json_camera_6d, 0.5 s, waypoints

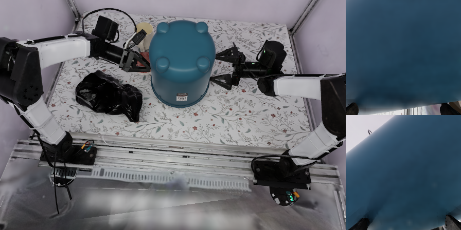R 149 -166 713, -99 -6 9, 3 64 77, 94. L -91 -173 724, 93 34 15, 4 30 -95, 94. Camera 768, 2 -42 -91
{"right": {"position": [0.149, -0.166, 0.713], "rotation": [0.104, -0.766, 0.635, 0.027, 0.640, 0.768], "gripper": 0.094}, "left": {"position": [-0.091, -0.173, 0.724], "rotation": [0.372, -0.890, -0.265, 0.044, 0.302, -0.952], "gripper": 0.094}}

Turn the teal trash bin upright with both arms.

{"right": {"position": [0.134, -0.176, 0.681], "rotation": [-0.077, -0.977, 0.199, 0.037, 0.197, 0.980], "gripper": 0.094}, "left": {"position": [-0.058, -0.194, 0.678], "rotation": [0.303, -0.684, -0.663, -0.026, 0.690, -0.723], "gripper": 0.094}}
